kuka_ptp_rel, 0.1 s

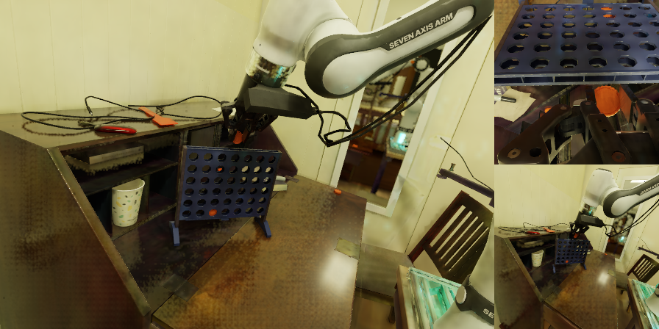R joints 1 -6 4 -127 -30 137 70, 592 -6 282, 36 -31 -88, 69 72 3, 30. Camera 332 594 439, 33 -89 -33, -91 -40 15

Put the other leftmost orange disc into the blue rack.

GRIP(0.0)
